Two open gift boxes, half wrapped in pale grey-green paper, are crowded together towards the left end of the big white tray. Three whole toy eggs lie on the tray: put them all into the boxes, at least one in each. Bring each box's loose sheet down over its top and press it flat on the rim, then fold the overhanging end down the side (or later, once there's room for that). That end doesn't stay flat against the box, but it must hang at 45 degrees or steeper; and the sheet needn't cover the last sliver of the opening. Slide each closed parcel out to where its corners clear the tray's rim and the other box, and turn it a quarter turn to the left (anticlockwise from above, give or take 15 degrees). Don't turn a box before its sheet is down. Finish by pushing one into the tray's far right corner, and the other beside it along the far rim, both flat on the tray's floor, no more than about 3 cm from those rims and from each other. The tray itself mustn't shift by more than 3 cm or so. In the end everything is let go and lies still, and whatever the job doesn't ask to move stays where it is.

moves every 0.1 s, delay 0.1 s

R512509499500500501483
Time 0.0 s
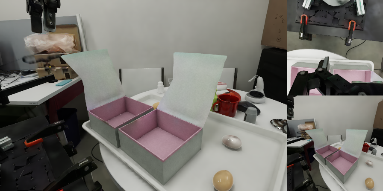C523 R445499345484597483427500569083e381406266

R524517497500501501483
R524517497499501501487
R532521494499501502500
R537524494
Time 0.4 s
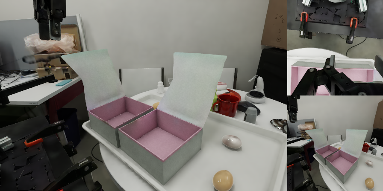C523 R448502346484597484428499570066e383404269

R543527493499500503500
R535522493498500503500
R536522493498500503500
R540522494
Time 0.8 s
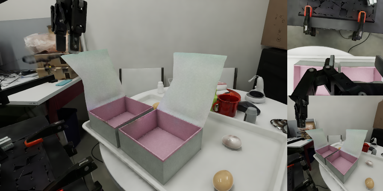C523 R457510344481597484429498571066e390398277

R545524494
R537519494
R538520493
R541522493499500501500
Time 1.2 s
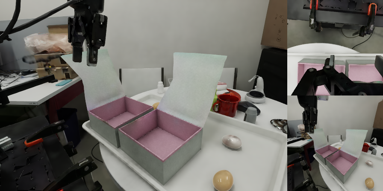C523 R467517342481597484430497571066e399395285

R545524492
R538520492
R539521491499499500500
R541523491500499500500
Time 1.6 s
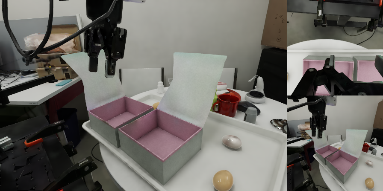C523 R476523341480597485430497572066e408393292

R545526489
R537521490
R539522489500499499500
R541523489
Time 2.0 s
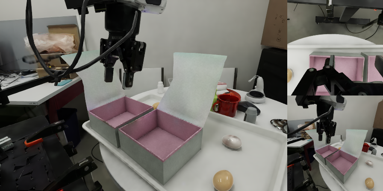C523 R485530339480597486431496572066e418392298

R545526487501499498500
R537521488
R539522488501498498500
R541524489501498498500
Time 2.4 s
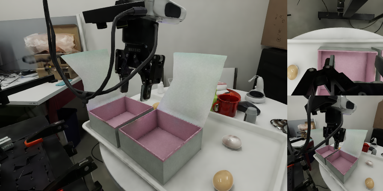C523 R495536336482598488431496572066e427393303

R544526488502498497500
R536521490
R537523489502499498500
R539525491502499497500
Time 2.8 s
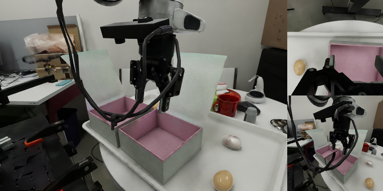C523 R504543333485598489430497571066e436396307

R543527490503499497500
R535523492503499498500
R536524492503499498500
R539526492503499497500
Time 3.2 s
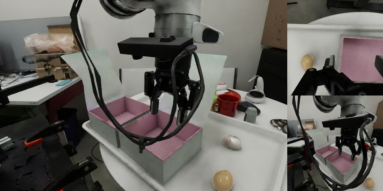C523 R514550330488599491429498570066e444400311

R543528491503499497500
R535523492503500498500
R536525492503500498500
R538527493504499497500
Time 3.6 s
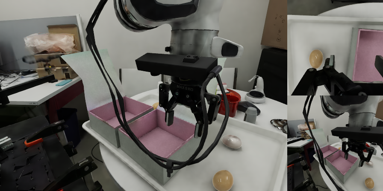C523 R523556327491599493429499570066e453404314

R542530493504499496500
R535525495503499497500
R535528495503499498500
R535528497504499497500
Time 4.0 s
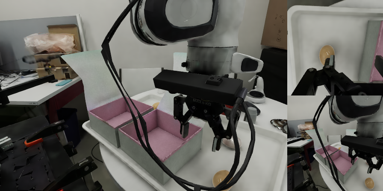C523 R532563323495600495428500570066e461410315

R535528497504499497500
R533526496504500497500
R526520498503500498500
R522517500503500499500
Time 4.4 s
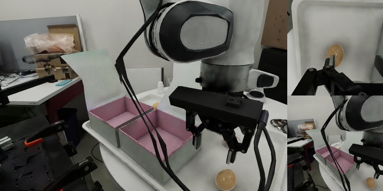C523 R540570321497600496428501569066e468416315

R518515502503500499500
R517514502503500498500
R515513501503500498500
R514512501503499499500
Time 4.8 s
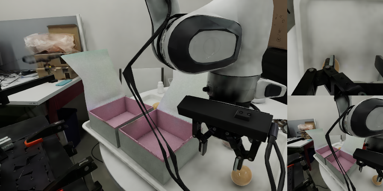C523 R543575321498600497428501569066e472420315

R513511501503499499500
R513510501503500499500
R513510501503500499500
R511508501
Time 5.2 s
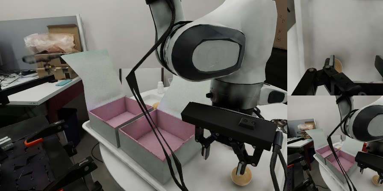C523 R545577320498600498427500569066e474423314

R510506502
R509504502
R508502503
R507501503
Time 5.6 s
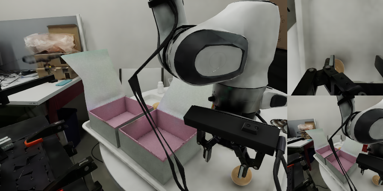C523 R546579320498600498427500569066e476424314

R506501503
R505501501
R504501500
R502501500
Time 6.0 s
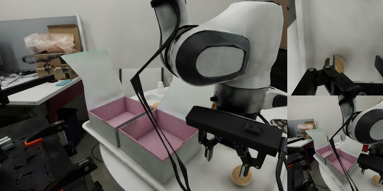C523 R547579320499600500427499569066e476425313

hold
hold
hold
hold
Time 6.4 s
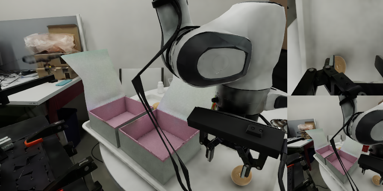C523 R548579321499600500427499569066e477425313

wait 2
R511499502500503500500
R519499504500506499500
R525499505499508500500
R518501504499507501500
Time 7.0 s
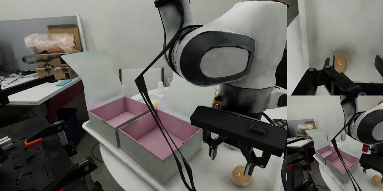C523 R551579321501600501429500570066e477426313

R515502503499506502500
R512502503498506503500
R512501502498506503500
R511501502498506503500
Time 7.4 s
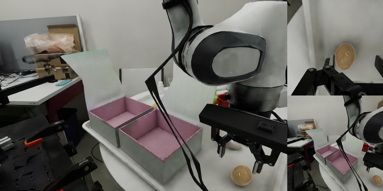C523 R556579323502600502432500573066e479428313

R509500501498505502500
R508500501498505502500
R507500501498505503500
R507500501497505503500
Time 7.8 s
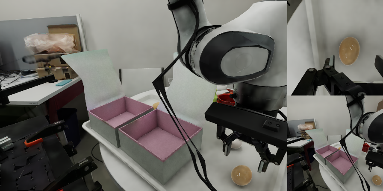C523 R560579324502600502435500576066e480430314

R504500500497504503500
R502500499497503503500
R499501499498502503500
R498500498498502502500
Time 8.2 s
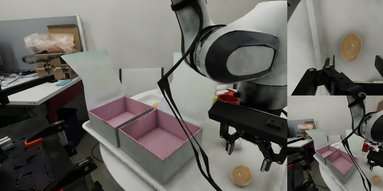C523 R562579324502600502436500577066e480431314

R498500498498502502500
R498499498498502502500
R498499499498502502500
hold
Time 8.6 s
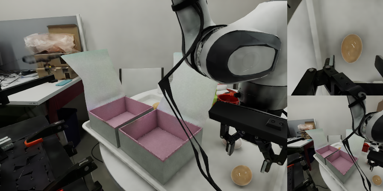C523 R562579324501600501437500578066e480431315

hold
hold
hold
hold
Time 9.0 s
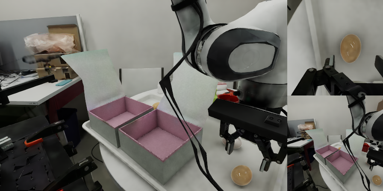C523 R561579324500600500438500578066e480431316

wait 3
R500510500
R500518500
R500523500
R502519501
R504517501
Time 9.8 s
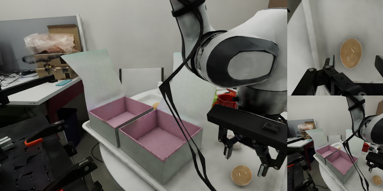C523 R560583323498600499438499578066e481433316

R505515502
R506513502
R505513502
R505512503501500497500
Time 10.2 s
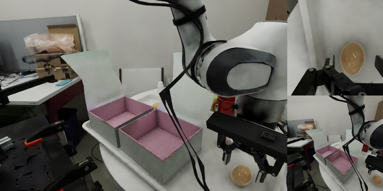C523 R560587323497600499438499578066e483437317

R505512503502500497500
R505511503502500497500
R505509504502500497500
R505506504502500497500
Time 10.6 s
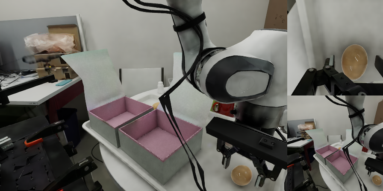C523 R560590323497600498437500578066e484439317

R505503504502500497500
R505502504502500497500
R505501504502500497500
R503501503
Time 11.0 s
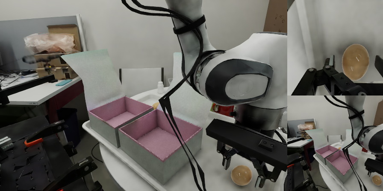C523 R561591323499600498437500578066e485440317

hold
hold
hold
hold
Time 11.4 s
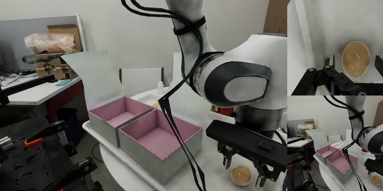C523 R562591324500600500438500578066e485440317

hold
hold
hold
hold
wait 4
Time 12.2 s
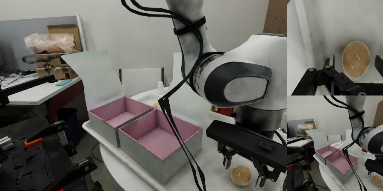C523 R561591324500600500438500578066e485440316

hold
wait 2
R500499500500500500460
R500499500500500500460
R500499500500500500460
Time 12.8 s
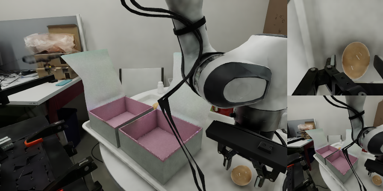C523 R561592324500600500437500578058e485440316

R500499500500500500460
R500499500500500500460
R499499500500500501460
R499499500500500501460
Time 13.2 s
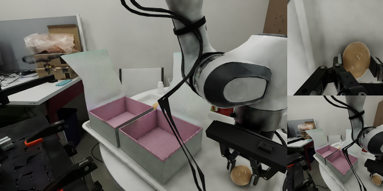C523 R561591324500600500437500578042e485440316

R499499500500500501460
hold
hold
hold
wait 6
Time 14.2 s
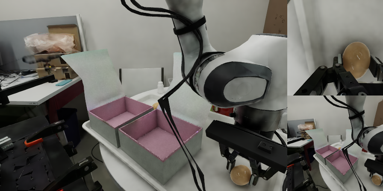C523 R561591324500600500437500578042e485440316

hold
hold
hold
R499487501
R498473502
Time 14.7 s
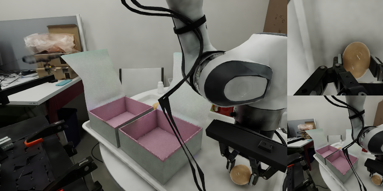C523 R561591324499600500437499578042e484439316

R488456509500501499490
R477443515
R462441524
R452442529
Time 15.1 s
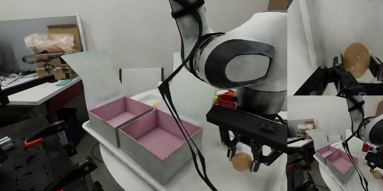C523 R560580327500600501437499578042e480432316

R448454529498503500490
R449464526498503500490
R453473522498503500490
R456484521499503500490
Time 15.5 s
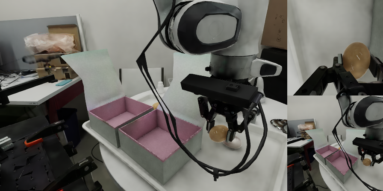C523 R548567338499600502437498578042e469419319

R458491522499503500490
R461496523499504500490
R463503527499503499490
R465508529499502497490
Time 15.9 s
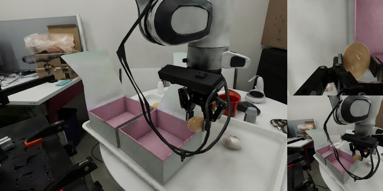C523 R536564345496600502438496579042e463414322

R467511531499502496490
R469517530499501496490
R471522529499501496490
R474527527499501496490
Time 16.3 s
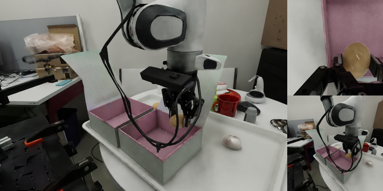C523 R525567355496600501438497578042e460413326

R480535522499501496490
R486540518499501496490
R492540514500501496490
R496537512500501496490
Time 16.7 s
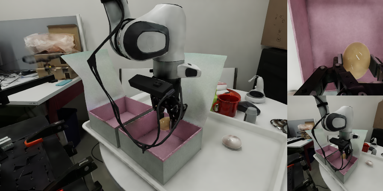C523 R517575361497600500437498578042e461416331

R500528510500501497490
R504524510500502497490
R506521510501502497490
R507520510501502496490
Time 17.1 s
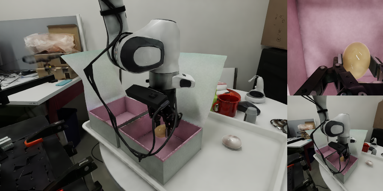C523 R514582361497600499436499577042e463421335

R506520509501502497490
R506520508501502497490
R506519508501502497490
R506519508501502497490
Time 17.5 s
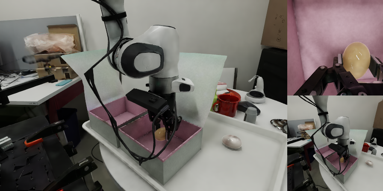C523 R514585362497600499436499577042e465424336

R506517508501502497490
R506514508501503497490
R506512508501503497490
R506509508502503497490
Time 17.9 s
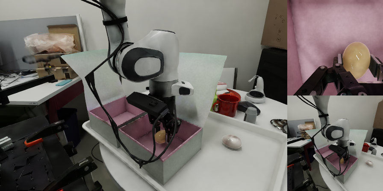C523 R514588362497600498436499577042e466426337

R505508508502502497490
R505508507502502497490
R505508506501502497490
R504508505501502498490
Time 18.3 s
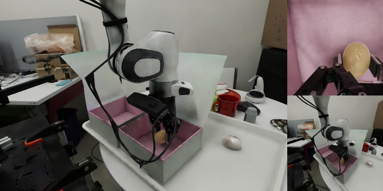C523 R515588363498600499437499577042e467426337

R504506503
R503503502
hold
hold
